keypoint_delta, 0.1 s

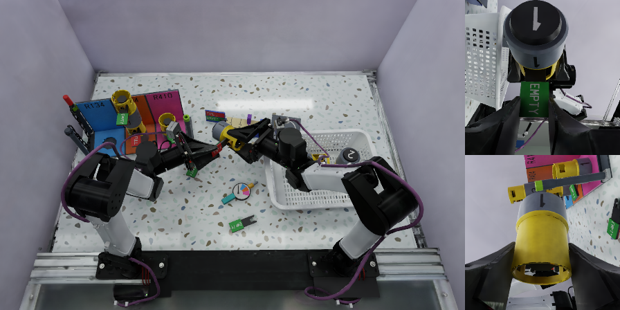R 5 794 499, -76 18 63, 9 98 -17, 56. L -56 796 460, 89 -2 45, -10 -98 16, 32. Camera 967, 0 87 49, 100 0 0

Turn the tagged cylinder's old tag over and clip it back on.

R499500499500514495498486500 L505500507501515497497484503
